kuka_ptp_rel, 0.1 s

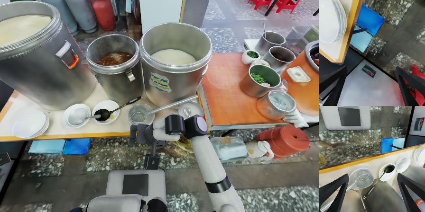R joints -124 70 -84 -95 58 -67 -99, 294 -109 291, 0 44 -90, 0 90 44, 89. L joints -100 128 -74 -113 5 7 -78, 230 540 158, 32 18 -93, -81 -46 -37, 89. Torso joints 184. Base. Camera 159 -160 807, 49 -4 -87, -3 -100 2

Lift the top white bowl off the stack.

SET_base({forward 5.0, left -0.9, turn_left 0.00})
